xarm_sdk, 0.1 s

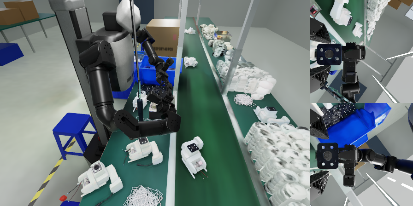R 295 26 273, -17 98 0, 56 10 82, 64. L 292 43 273, 17 -99 0, -81 -14 57, 44. Camera 347 -840 819, -10 78 -62, 99 13 0
right.set_servo_cartesian([294.7, 25.9, 272.8, 89.8, -34.8, -169.9])
right.set_gripper_position(587)
left.set_servo_cartesian([292.2, 42.9, 272.6, 90.5, -54.9, 9.3])
left.set_gripper_position(409)

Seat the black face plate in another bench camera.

right.set_servo_cartesian([294.5, 25.9, 272.6, 89.8, -34.8, -169.9])
right.set_gripper_position(574)
left.set_servo_cartesian([292.4, 43.0, 272.5, 90.4, -54.9, 9.4])
left.set_gripper_position(350)
